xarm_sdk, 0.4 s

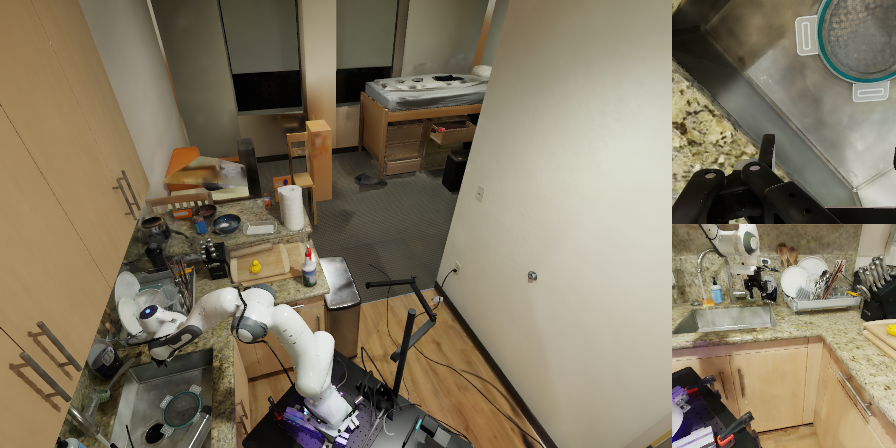R 597 306 267, 6 0 -100, -21 98 -2, 77. Camera -483 492 1614, 50 -63 -59, -79 -62 0
arm.set_servo_cartesian([597.1, 305.6, 266.6, -179.0, 3.4, -167.5])
arm.set_gripper_position(737)

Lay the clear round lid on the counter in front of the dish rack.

arm.set_servo_cartesian([618.2, 404.6, 197.7, -179.7, 0.1, -162.4])
arm.set_gripper_position(729)
